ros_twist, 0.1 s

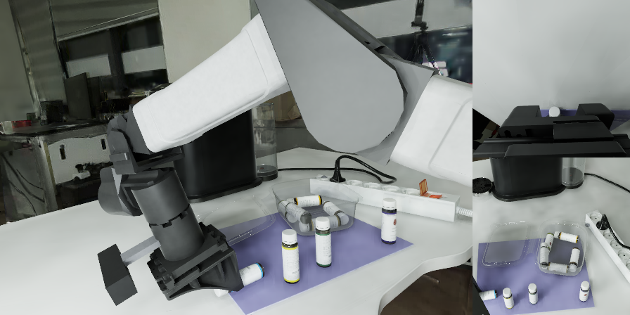R 446 142 20, -1 -26 -97, 100 1 -2, 21. Camera 71 313 294, 87 -45 -22, -47 -88 -9

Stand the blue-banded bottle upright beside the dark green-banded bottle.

twist: {linear: {x: 0.037, y: 0.039, z: 0.112}, angular: {x: 0.37, y: -0.35, z: -0.24}}
gripper: {position: 0.009}
